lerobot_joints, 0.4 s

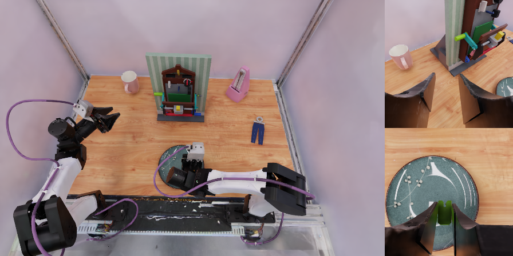R joints 76 84 43 -23 52 64, 187 -54 88, 83 6 -55, 2 -100 -8, 21. L joints 15 60 28 37 52 -3, 332 252 255, 80 -60 4, -60 -80 -1, 38. Camera -120 -49 917, 50 -1 -86, 1 -100 2
{"right_j1.pos": 75.6, "right_j2.pos": 83.8, "right_j3.pos": 43.3, "right_j4.pos": -23.0, "right_j5.pos": 51.9, "right_j6.pos": 64.0, "right_grip.pos": 25, "left_j1.pos": 14.8, "left_j2.pos": 59.9, "left_j3.pos": 28.0, "left_j4.pos": 36.8, "left_j5.pos": 52.0, "left_j6.pos": -3.0, "left_grip.pos": 44}

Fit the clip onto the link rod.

{"right_j1.pos": 61.3, "right_j2.pos": 65.4, "right_j3.pos": 35.3, "right_j4.pos": -8.5, "right_j5.pos": 37.0, "right_j6.pos": 56.5, "right_grip.pos": 0, "left_j1.pos": 14.8, "left_j2.pos": 59.9, "left_j3.pos": 28.0, "left_j4.pos": 36.8, "left_j5.pos": 52.0, "left_j6.pos": -3.0, "left_grip.pos": 44}
